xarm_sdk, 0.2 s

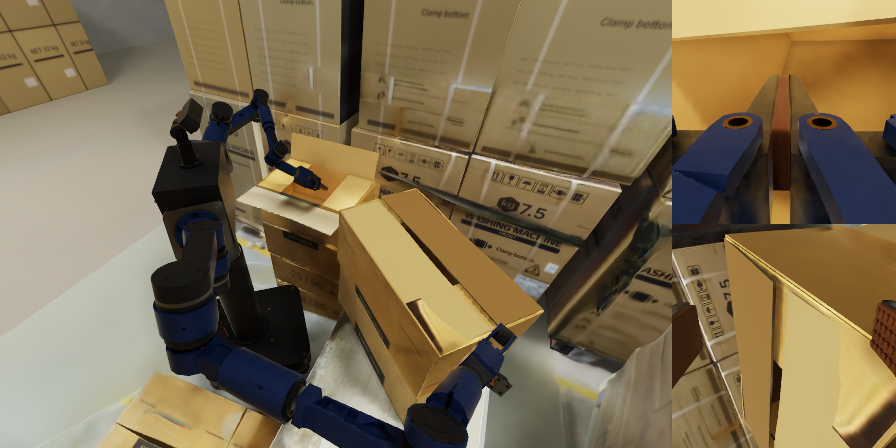R 548 -750 584, 70 42 -58, -57 -17 -80, 74. L 455 335 239, 77 6 -64, -34 -81 -48, 0. Camera 195 -957 1150, 18 73 -66, 97 -24 0
right.set_servo_cartesian([547.7, -750.3, 583.8, -126.1, 7.2, -64.2])
right.set_gripper_position(832)
left.set_servo_cartesian([455.5, 335.4, 239.3, -143.1, -36.8, -47.0])
left.set_gripper_position(0)

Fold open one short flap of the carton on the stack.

right.set_servo_cartesian([550.6, -745.6, 581.5, -126.2, 7.3, -63.7])
right.set_gripper_position(845)
left.set_servo_cartesian([462.3, 330.0, 229.7, -144.0, -36.7, -47.5])
